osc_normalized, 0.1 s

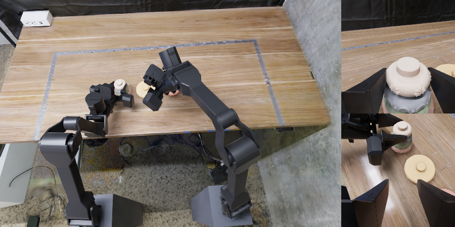R 424 7 149, 32 56 -76, 87 -49 0, 36. L 510 155 65, 92 -34 -21, -34 -94 0, 48. Camera -13 -38 848, 43 -2 -90, -7 -100 -1

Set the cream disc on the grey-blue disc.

[0.006, 0.010, 0.010, 0.003, -0.004, 0.001, 0.16, 0.000, 0.003, -0.008, 0.000, 0.000, 0.000, -0.03]
